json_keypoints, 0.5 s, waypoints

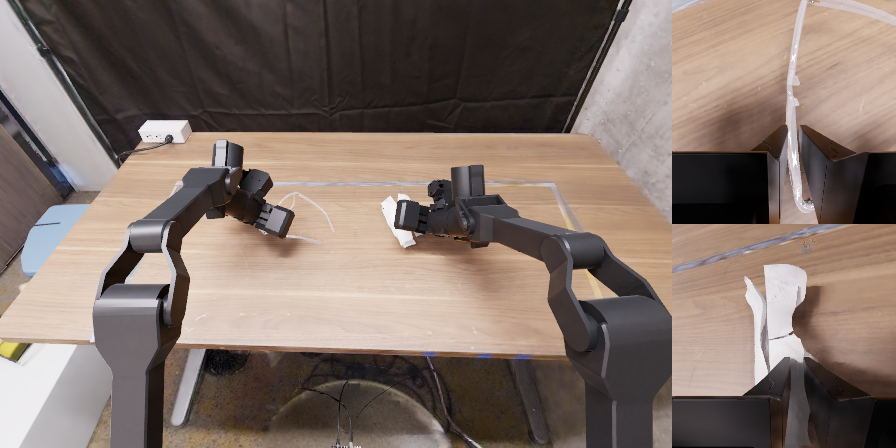R 588 -134 40, 64 37 -67, 14 -92 -38, 7. L 588 216 43, 48 -25 -84, -44 -90 1, 6. Camera 48 28 607, 68 3 -73, 3 -100 -2
{"right": {"points": [510.4, -178.1, 120.9, 585.8, -121.5, 45.4, 589.4, -146.1, 35.4]}, "left": {"points": [530.1, 245.5, 144.0, 582.4, 203.9, 43.5, 594.0, 227.4, 43.2]}}

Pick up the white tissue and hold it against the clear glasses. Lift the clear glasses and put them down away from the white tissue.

{"right": {"points": [512.3, -186.8, 116.1, 588.0, -133.1, 39.5, 590.8, -151.7, 31.9]}, "left": {"points": [531.2, 247.4, 138.7, 585.3, 208.0, 38.6, 594.1, 226.0, 38.3]}}
